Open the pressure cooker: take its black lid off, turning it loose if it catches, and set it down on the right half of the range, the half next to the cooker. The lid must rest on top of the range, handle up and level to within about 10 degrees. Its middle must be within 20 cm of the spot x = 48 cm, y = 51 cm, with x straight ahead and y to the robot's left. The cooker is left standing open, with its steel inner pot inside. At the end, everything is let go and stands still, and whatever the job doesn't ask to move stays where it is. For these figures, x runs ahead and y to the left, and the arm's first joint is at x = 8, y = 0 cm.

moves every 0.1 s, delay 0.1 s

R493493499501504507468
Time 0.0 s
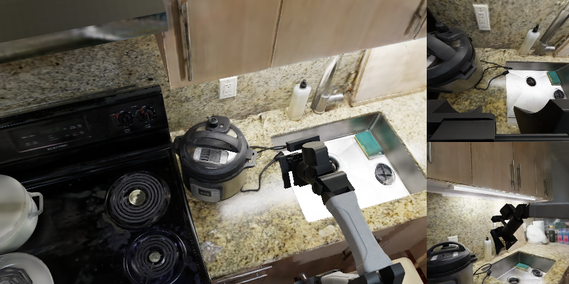C556 R564755391480569569595498530074

R486487498502509513468
R479481498502513519480
R475477498503514522500
R474477499503516523500
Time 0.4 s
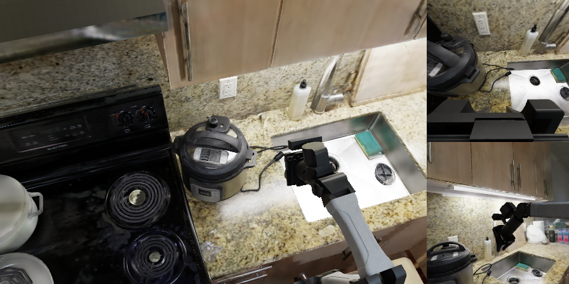C556 R560752390477566571597508524040

R476479499502517524500
R477481500502518524500
R478481502502519524500
R478482503502519524500
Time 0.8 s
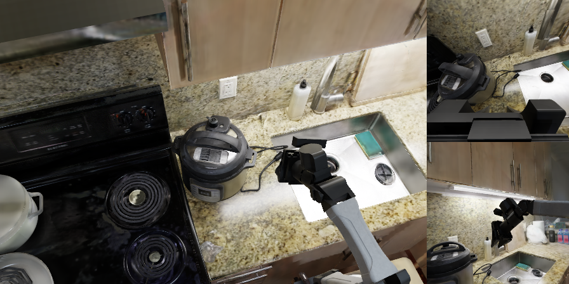C556 R552746389473558576595529512040

R478485504501519524500
R479489506501520524500
R479492507500520524500
R479495508500520523500
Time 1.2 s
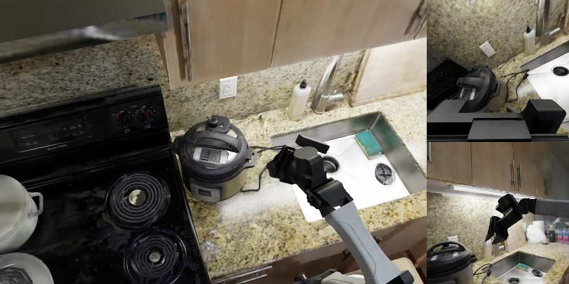C556 R544739390472549582586550500040

R480500508499520523500
R480503510499520523500
R480505511499520523500
R480506513499520523500
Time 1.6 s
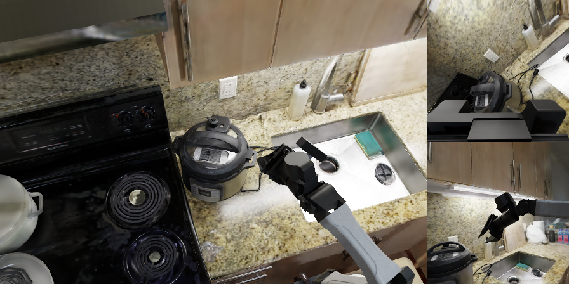C556 R536735390474541587572569489040

R479507515499520523500
R478511517499521522500
R477516519498521522500
R476521520498520521500
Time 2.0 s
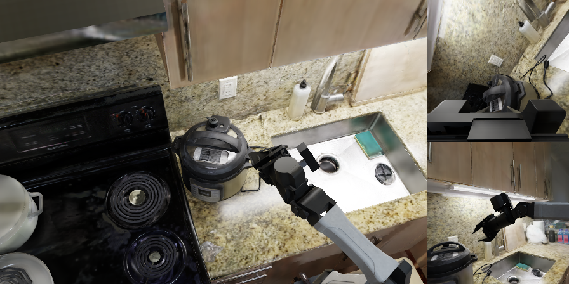C556 R528731392478533592551584482040

R478521521498520521500
R479520520499519520500
R482519518499518518500
R485519516499516515500
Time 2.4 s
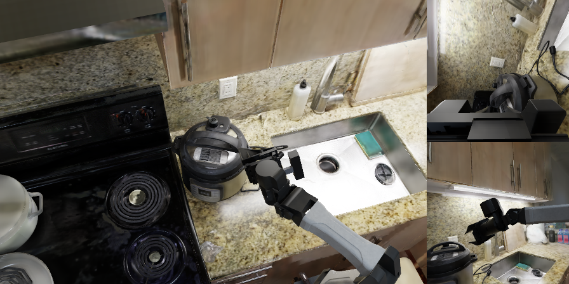C556 R520732396485529595529593476040

R492519512499512510500
R494518511499510508500
R494517509499509507500
R491520509498508506500
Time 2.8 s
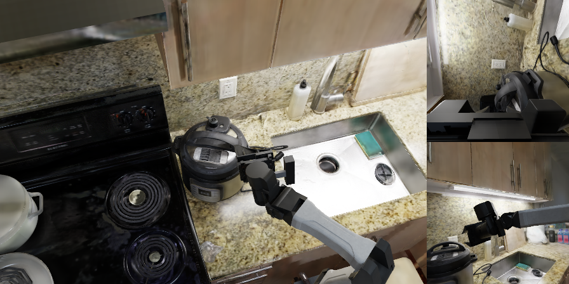C556 R517732399491526596514596475040

R489523508497508504500
R489522508497508504500
R490518508498508505500
R493513507499506504500
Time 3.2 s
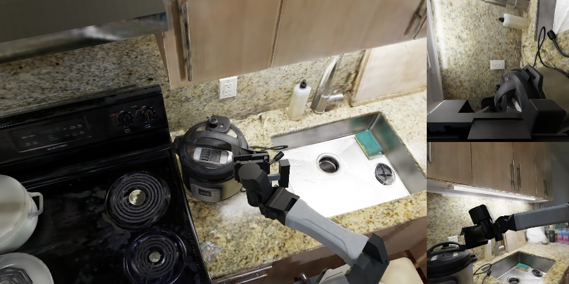C556 R514735400495527596507596474040

R496508506500505503500
R497506505500504501500
R497508504
R496509504
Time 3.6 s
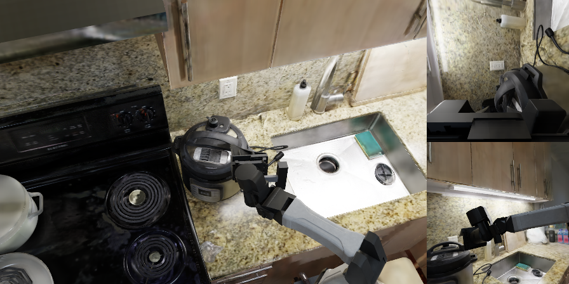C556 R514735401497526596503596474040

R496510503
R496510503
R498506502
R500503501
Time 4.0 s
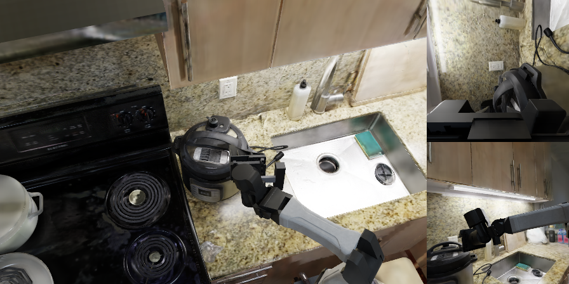C556 R513737402498527596503596473040

hold
hold
hold
R500505513500501500500
R500510526500503500500
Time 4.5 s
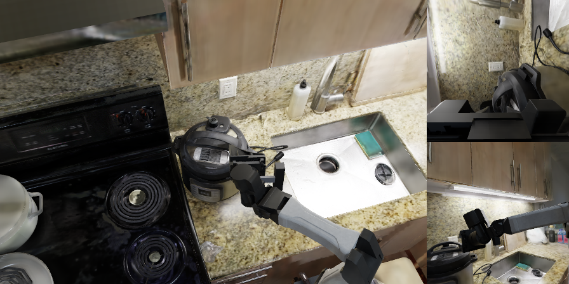C556 R513737402499527596503596473040

R501511530
R504510528
R506503521500493500500
R504497518501484501500
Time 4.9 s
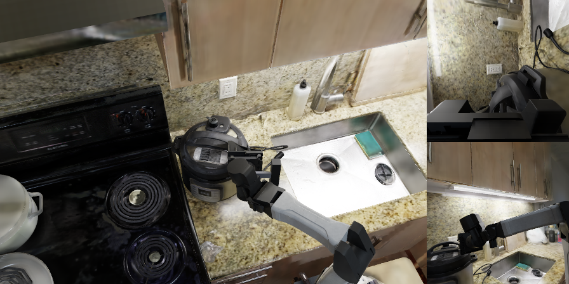C556 R513741409503528596502596472040

R502497516501478500500
R502499513501475500500
R503500516502474500500
R503500519503475501500
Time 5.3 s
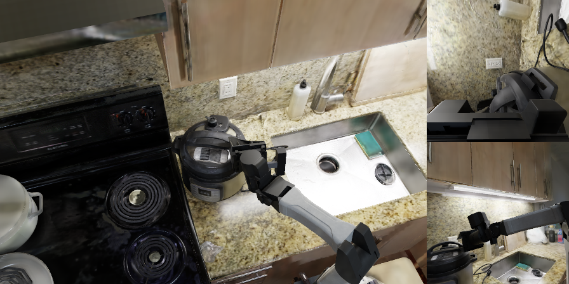C556 R513741412485530594507595470041

R503500521504476501500
R501501522504476502500
R500500500500500500500
R500500500500500500500
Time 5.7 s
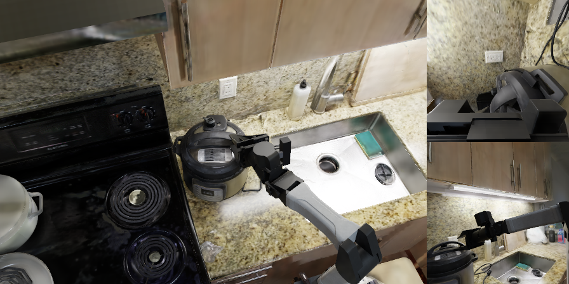C556 R513740415468531590509595470041

R504500496500506498500
R507501498499504498500
R509501499499503498500
R508501498
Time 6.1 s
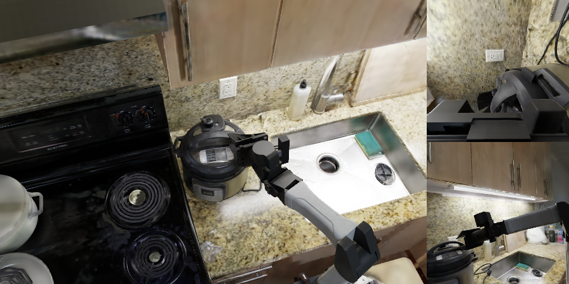C556 R512740415470530590509595471041

R507501497
R506501497
R506501497
R508498491
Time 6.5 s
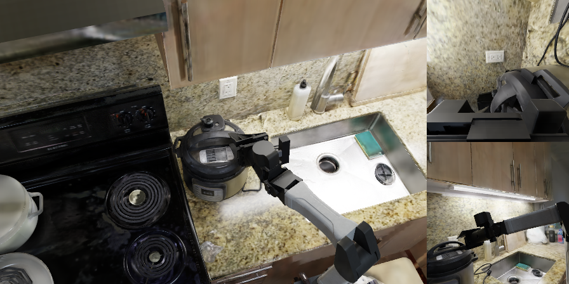C556 R513740415471530591509595471041

R510496486
R509494486
R511498487500501499500
R511508490499502498500
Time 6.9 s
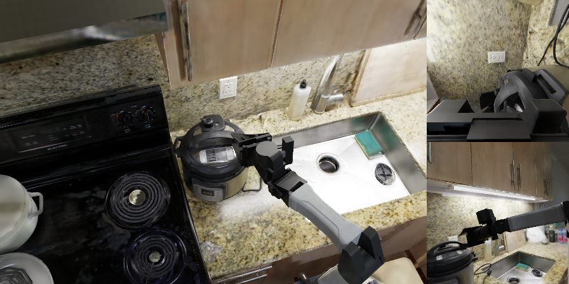C556 R515736413471529591508596473041

R511516491498503497500
R510517492498503497500
R509514492499503497500
R508510492500502498500
